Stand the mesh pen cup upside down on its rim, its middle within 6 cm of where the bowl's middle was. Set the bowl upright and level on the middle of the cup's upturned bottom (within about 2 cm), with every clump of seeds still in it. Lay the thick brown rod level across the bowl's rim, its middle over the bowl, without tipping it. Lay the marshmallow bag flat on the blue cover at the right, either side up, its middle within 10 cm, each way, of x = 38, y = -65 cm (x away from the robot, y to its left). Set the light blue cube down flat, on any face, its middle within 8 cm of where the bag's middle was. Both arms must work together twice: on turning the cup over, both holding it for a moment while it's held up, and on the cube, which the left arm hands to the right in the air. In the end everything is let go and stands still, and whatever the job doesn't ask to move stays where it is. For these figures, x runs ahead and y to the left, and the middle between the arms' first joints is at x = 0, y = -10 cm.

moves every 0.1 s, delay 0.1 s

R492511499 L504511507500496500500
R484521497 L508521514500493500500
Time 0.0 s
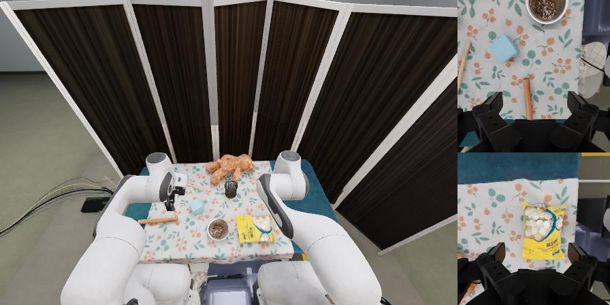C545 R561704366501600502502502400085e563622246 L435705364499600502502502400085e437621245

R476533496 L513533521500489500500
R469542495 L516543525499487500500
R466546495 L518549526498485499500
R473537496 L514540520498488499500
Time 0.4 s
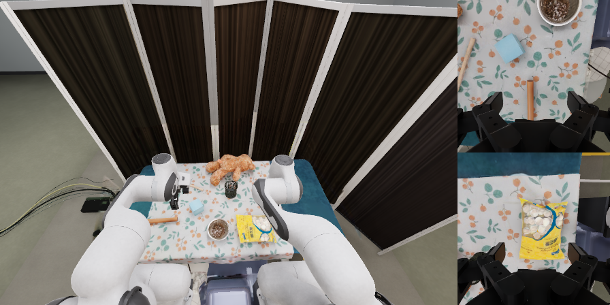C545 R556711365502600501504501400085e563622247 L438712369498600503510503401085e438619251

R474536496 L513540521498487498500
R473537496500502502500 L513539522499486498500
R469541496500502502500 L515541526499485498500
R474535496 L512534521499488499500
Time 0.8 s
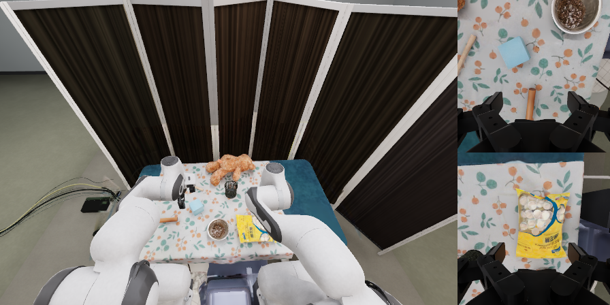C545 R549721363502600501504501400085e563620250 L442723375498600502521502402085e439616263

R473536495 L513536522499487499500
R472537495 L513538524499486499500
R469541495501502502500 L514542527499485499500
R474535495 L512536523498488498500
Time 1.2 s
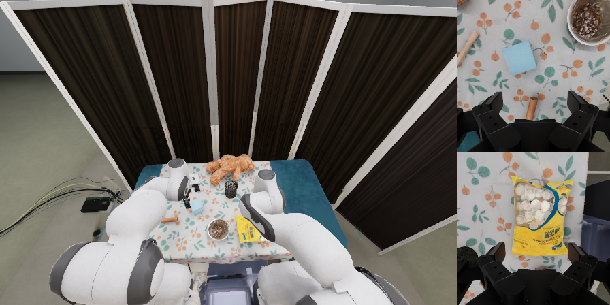C545 R541731362501600501504501400085e562618255 L445733381498600502534503406085e439614276

R473537495 L511538522498488498500
R472538495 L511540523499487499500
R469542495500503501500 L511543524499485499500
R474535494 L509536519499488499500
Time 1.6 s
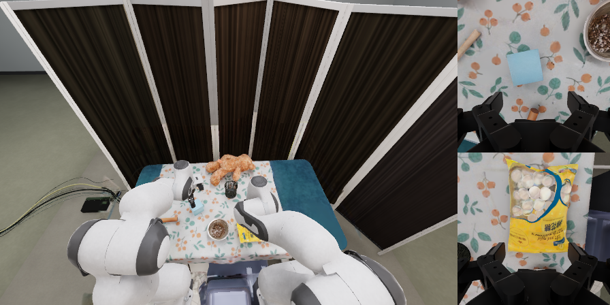C545 R535739361501600502504501400085e561616262 L448742386499600501543501410085e439614287

R476539494499502501500 L507532516499491500500
R478542495499502502500 L504527515499492500500
R477547496499502502500 L504525514500492501500
R482540495499502502500 L503520511500494500500
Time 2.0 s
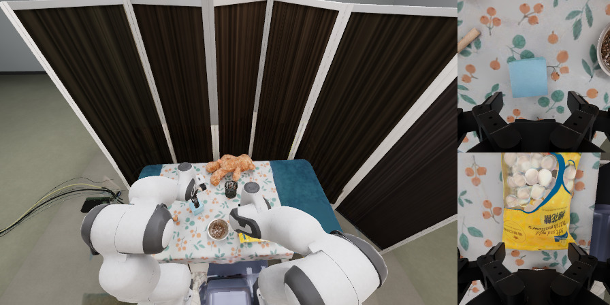C545 R529749360501600501504501400085e558614272 L450750389500600500551500414085e439615297

R486543496499502502500 L502517509500495500500
R491546497499502501500 L501514508500496500500
R494552497 L501513508500496501500
R497542497 L501510507500497501500
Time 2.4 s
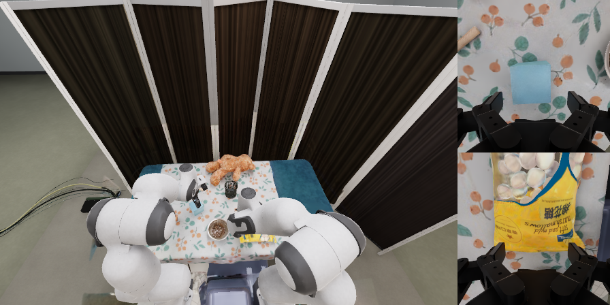C545 R525762359500600501503501400085e555614287 L451755391500600500554500416085e439617302

R513534498 L501508505
R527526499 L501507504
R526516501 L500506504
R535510501500496501500 L500505504
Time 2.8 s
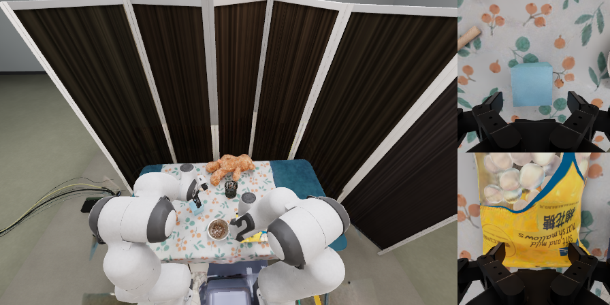C545 R528770358500600500501500400085e554615297 L451755391500600499555499417085e439617303

R541506499500490501500 L500505504
R537505498501489501500 L500505503
R543504496501488501500 L500504502
R546503495501486501500 L499502501
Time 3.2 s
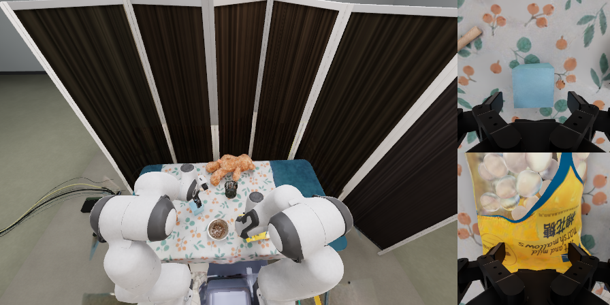C545 R537771360500600499509499400085e555616299 L451756392499600500556500417085e439617304

R539502494501488500500
R543501494501487500500
R545500493501486500500
R538500493501488500500
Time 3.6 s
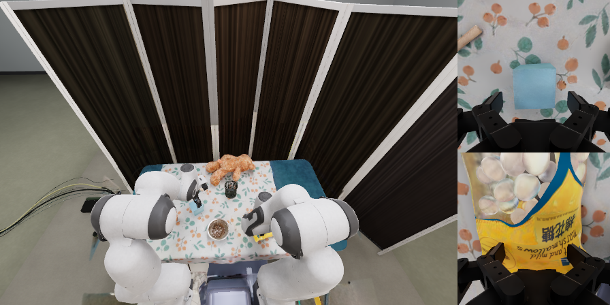C545 R548772361500600499520499402085e558615299 L451757392499600500556500417085e439618305

R524491492501492500500
R507482490501494500500
R498480490501496500500
R495479489
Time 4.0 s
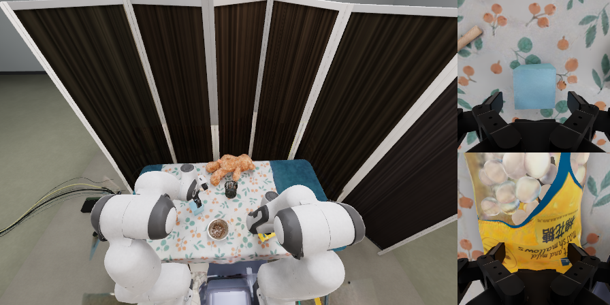C545 R554769361500600500528500404085e559615296 L451757392499600500556500417085e439618305

R493483488498494497477
R493487487496492495477
R492490487494487491480
R493491489493484487490
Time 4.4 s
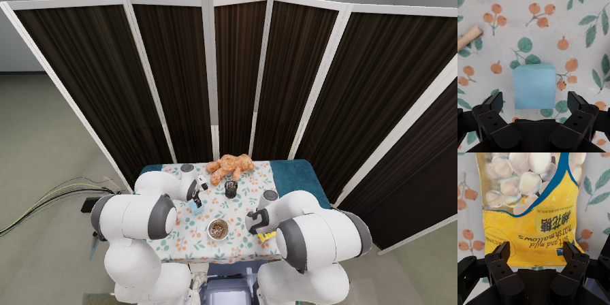C545 R552766359502600499534498406068e559614290 L451757392499600500556500417085e439618305

R494491491492482485500
R495491494492482484500
R496491495492482483500
R496491496491481483500
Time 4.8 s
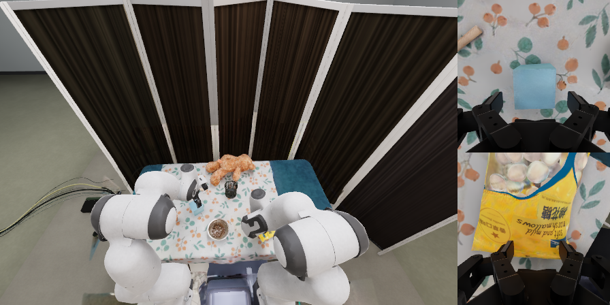C545 R549764356518598493553484416062e556614288 L451757392499600500556500417085e439618305

R496492496491481483500
R495493496491481483500
R493495496491481483500
R492497496491481483500
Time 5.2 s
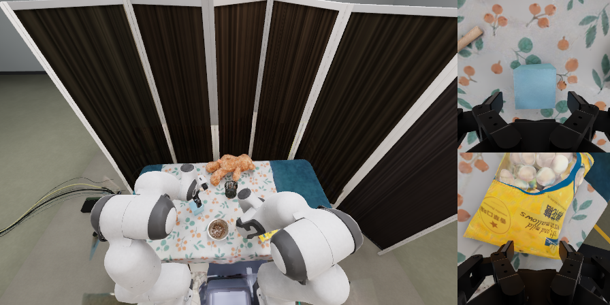C545 R548762355534594492564471429062e554614288 L451757393499600500556500417085e439618305

R491498496491481483500
R491499497490481483500
R491499497490481483500
R491500497491481483500
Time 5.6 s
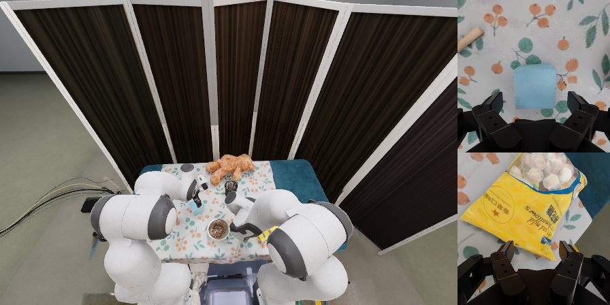C545 R546760354550586493571455446062e552615292 L451757393499600500556500417085e439618305

R491500498491480483500
R492501498491480483500
R492501498491480483500
R493502498490480483500
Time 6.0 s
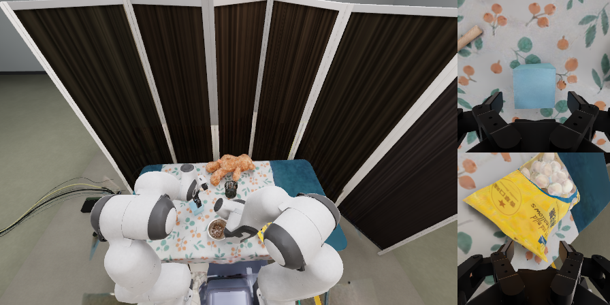C545 R543760353566575500571438468062e549616299 L451757392499600500556500417085e439618305

R493502499490480483500
R494503500490480483500
R494504500490479483500
R495505501489479482500
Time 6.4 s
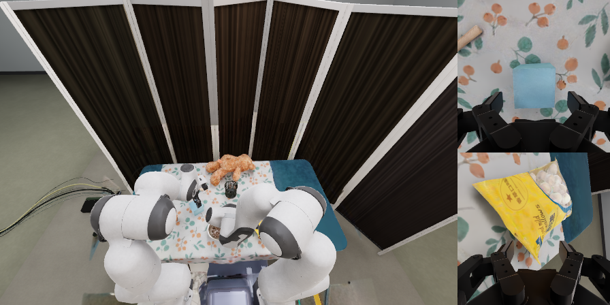C545 R542760352575566508566427484062e546618305 L451757392499600500556500417085e439618305

R496506501489479483500
R497507501489479483500
R498507502491483486500
R499507502492486488500
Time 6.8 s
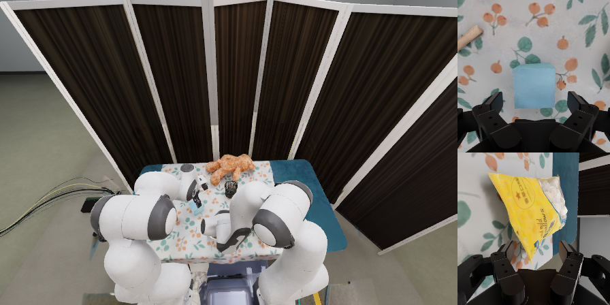C545 R541761352582555519555417503062e542622312 L451757392499600500556500417085e439618305

R499505502494490490500
R499503503496492492500
R499502503497495494500
R499500503498496496500
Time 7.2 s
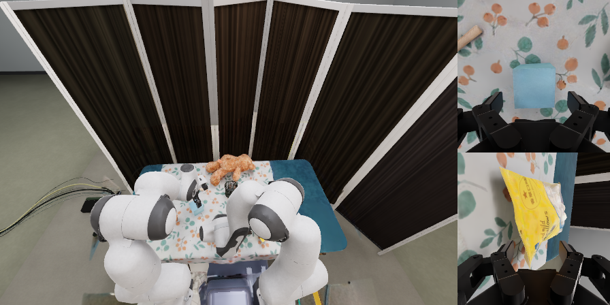C545 R541763352584549524548413511062e540625317 L451757392499600500556500417085e439618305

R500499503498497497500
R500498503499498497500
R500498503499498497500
R500499502
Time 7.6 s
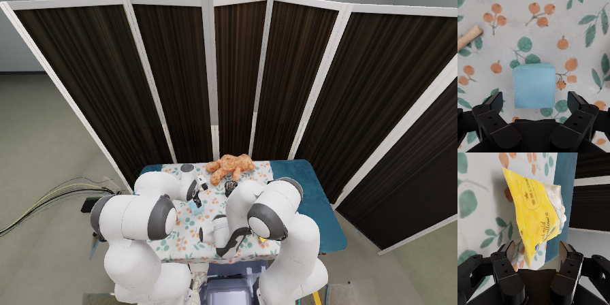C545 R541763352584548525546412513062e539625318 L451757392499600500556500417085e439618305

hold
hold
hold
hold
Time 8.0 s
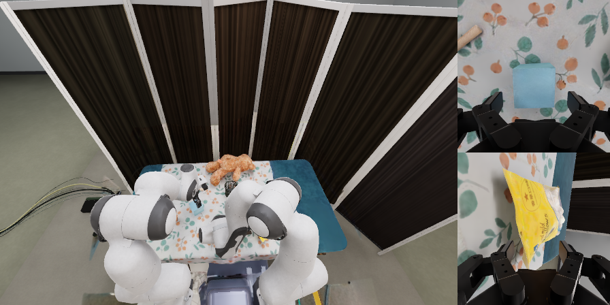C545 R541763353584547526545412514062e539626318 L451757392499600500556500417085e439618305

hold
hold
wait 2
R504509501500496500500 L499509500500499500500
R508518502500492500500 L498519500500498500500
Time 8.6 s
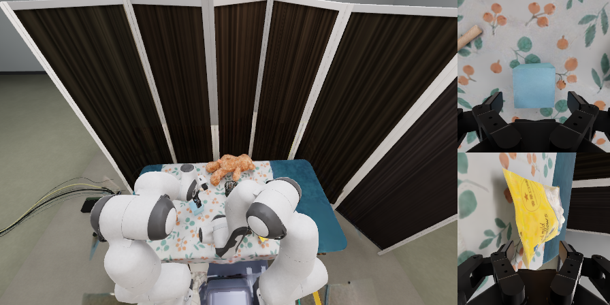C545 R541763353584547526544411514062e538626319 L451757392499600500556500417085e439618305

R514524503500489500500 L498529501
R519529501500489501500 L499539503
R524525501501493502500 L500540505
R528520502501497502500 L501539506502497499500
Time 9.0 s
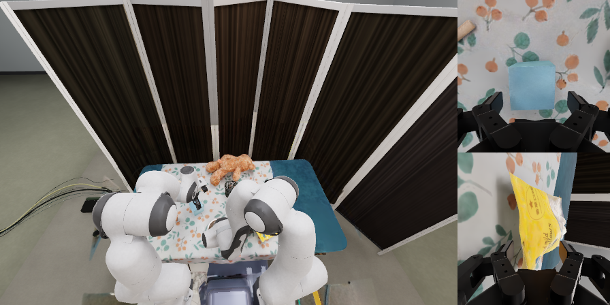C545 R545767356582544536539410520062e538628322 L450762391499600498556499417085e438619308

R529513504 L502531506502497499500
R528509505502501503500 L502525507502497499500
R524507503502502503500 L503517507502497500500
R520507501502502504500 L503511508502497500500
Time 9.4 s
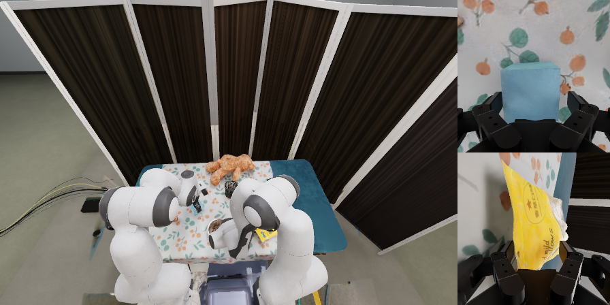C545 R554770360583541539536409520062e539630325 L450770390500600498556498417085e438621315

R512507497501502504500 L503508508502497500500
R507506495501502505500 L503506509503497500500
R504506494501502505500 L502506509503497500500
R503506494501502505500 L502506509502497500500
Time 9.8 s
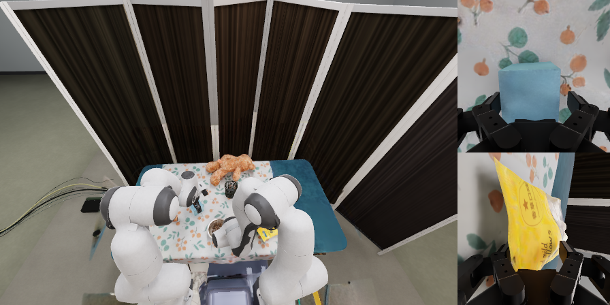C545 R556770361583541539536409520062e540630326 L450770390499600498556499417085e438622316

R503506493501502505500 L502506507
R503506493501502505500 L502505505
R503504494501501504460 L501504504501499500460
R502501496501501502460 L501502503500500500460
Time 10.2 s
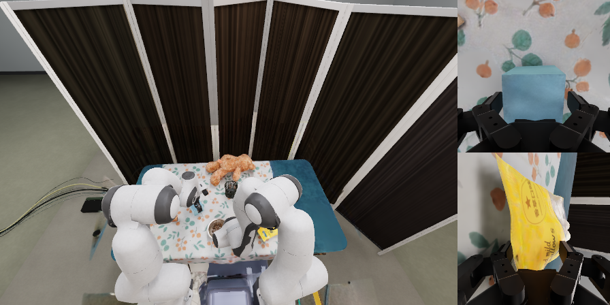C545 R557772360582543538538410520061e540630326 L450771392499600500558500418084e438623317

R500499498501500501460 L500500501500500500460
R498498500501500501460 L500499500500500500460
R498498500500500501460 L500498500500500500460
R498499500500500501460 L500499499500500500460
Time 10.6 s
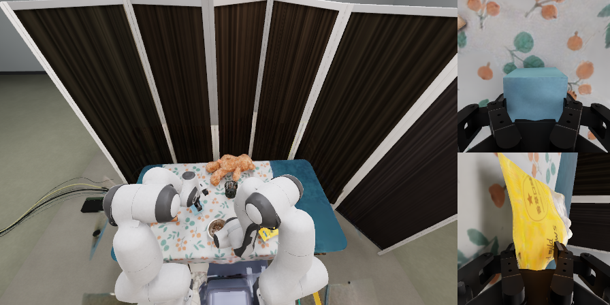C545 R557772360582543538539410519044e541630326 L451772392500600500558500419059e438623318

R498500500500500501460 L500499499500500500460
L500499499500500500460
R498501500
R498501500
R498501500
R498501500
R499488500501500497490 L500486499
R499475500502500494490 L500473499
R511458503504501488490 L499450498
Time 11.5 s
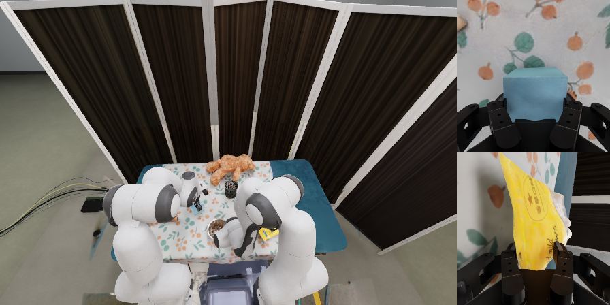C545 R557771360582544538540410518043e541629325 L451771393499600500558501419059e438623317

R524442506506501483490 L500431497
R540445510505502483490 L505427495
R549456512503502487490 L509431493500502498490
R555467512501503490490 L512441491499503497490
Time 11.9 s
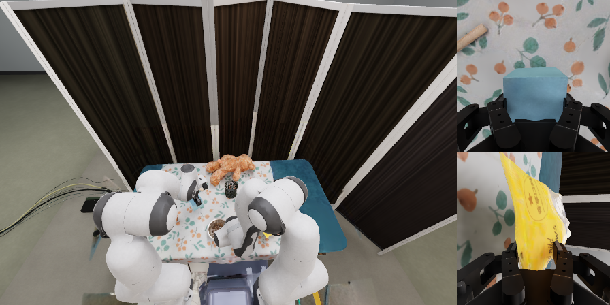C545 R562761362585535539533406512042e543626320 L451753395498600501560502420059e439618305

R545476511500502492490 L510461490499503497490
R545482511499503494490 L511475491500505493490
R544487512498502495490 L512485492501506488490
R549489515498502495490 L513490491502507485490
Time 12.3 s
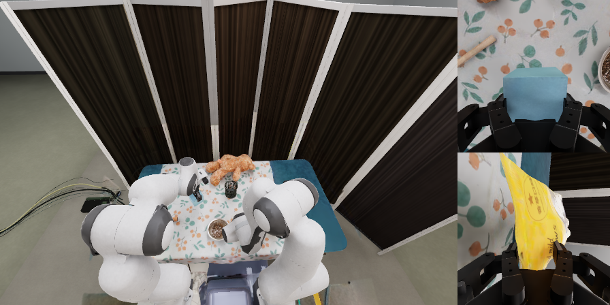C545 R573758365587532537531405510042e547623318 L454744394502600503559501419059e440615296

R540489512498502495490 L508493490501506488490
R542490512498502496490 L509493490503506488490
R543490513498502496490 L512492491504506486490
R548489515498502496490 L515491492506507484490
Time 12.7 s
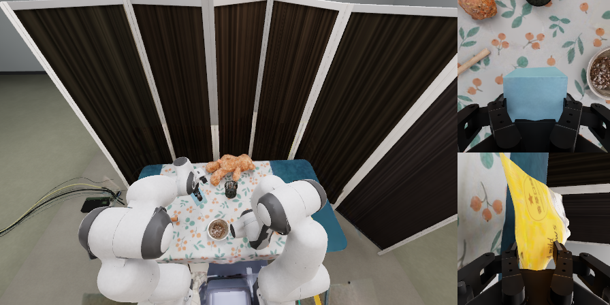C545 R585758369588532534531405509042e552623319 L458742394516599504555495417059e439615293

R540488512498502495490 L511493492505506488490
R542489512498502495490 L511493493506506488490
R543489515498502496490 L514494493506506487490
R548489518498502496490 L517494493507506485490
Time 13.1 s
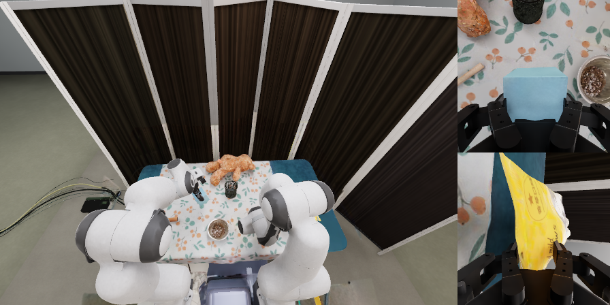C545 R595758371589532532531405509042e556623319 L461740393527596507551491414059e439615292

R540489515498502496490 L513495493506505488490
R542494516498502495490 L514495493507506487490
R543499517498502495490 L517493493507506485490
R542502517498502495490 L518493493507506484490
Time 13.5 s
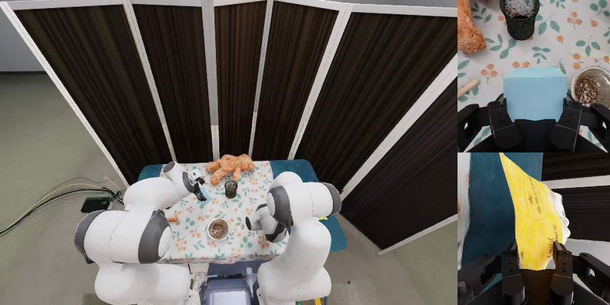C545 R606758374589533531532405508042e560623320 L466739393540591510547490412059e439614291

R539514515497502498490 L522492492507507481490
R534524514496502500490 L526491492508509478490
R525530512496501501490 L530490492509510475490
R519532510496501501490 L531490493510510474490
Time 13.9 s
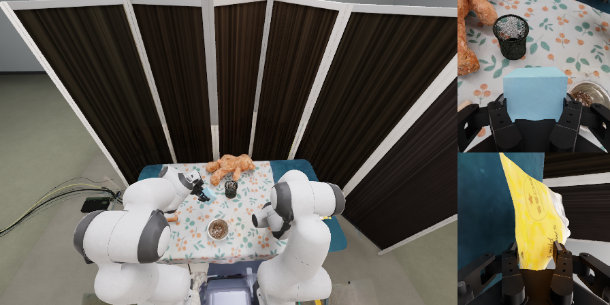C545 R614762377589536529535407509042e564625324 L472737393556582513540487409059e438614292

R514527509 L532492495510509474490
R512522508499500499490 L532493496510509474490
R511513508 L532493497510509474490
R511506507500500497490 L532493499511509473490
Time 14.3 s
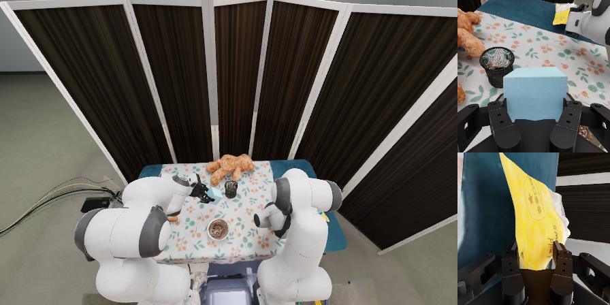C545 R615770377587541528539409512042e566629329 L481735391575564514530486405059e438615295

R512501507501501496514 L531492501511508473490
R512498507501501495514 L531491504512508473490
R502497504500501500514 L530491506512507473490
R492496500498501504509 L530491508512507472490
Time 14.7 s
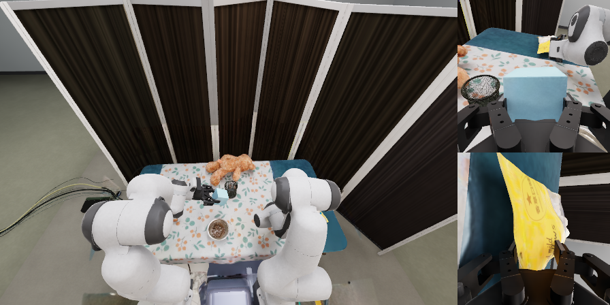C545 R615771378587541528539409512056e566629330 L492732388591540511517488402059e438617303

R477492495496500511500 L527491509511506473490
R467484491494501516500 L525492510511505473490
R471479490494500513500 L518494511510503479490
R476465489494500514500 L514495511509502483490
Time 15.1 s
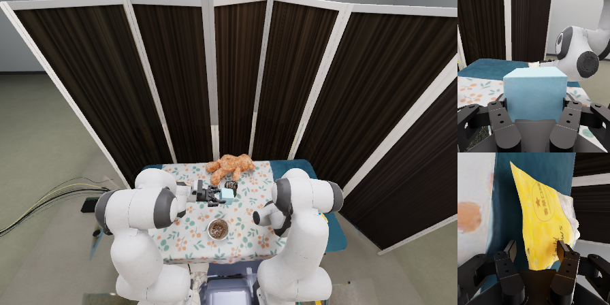C545 R607772377580555526553416515056e566626324 L500731387598517506507493401059e438621314

R480457487493500515500 L512494510508501485490
R486458487493500513500 L510492509507500487490
R488456488494500512500 L508492509506500489490
R490459487495499511500 L506493509506499491490
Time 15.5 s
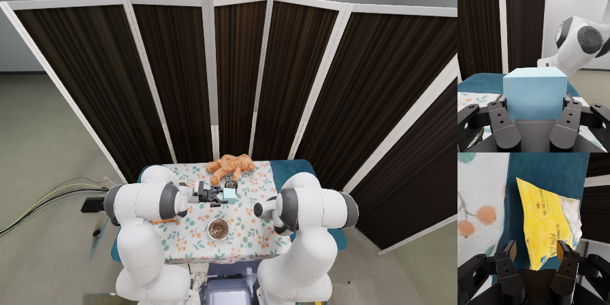C545 R601765376571567523564426519056e565619311 L503731388600509504504495400059e438624320

R491464486495499511500 L504493509505499492490
R493469486495499509500 L503493509505498492490
R497478487496500506500 L502493508505498493490
R498482488496500504500 L502493508505498494490
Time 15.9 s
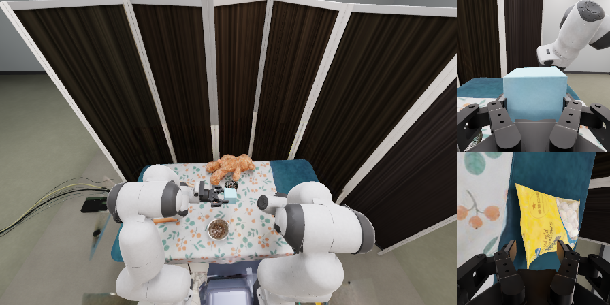C545 R597755375562576521573435521056e563615295 L504730388600505502503496400059e438626322

R498486488496500504500 L501493508504498494490
R498488489495500504500 L501493508504498495490
R499488490495500504500 L500495506503498496490
R500489490496500504500 L500498504502499497490
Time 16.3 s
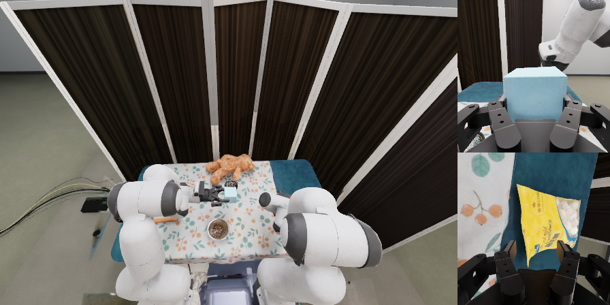C545 R595751374558579520576438522056e562614288 L504729389600502504504499400059e438626324

R499489490496499504500
R498490490496499504500
R499492490496499503500
R500494491497500502500
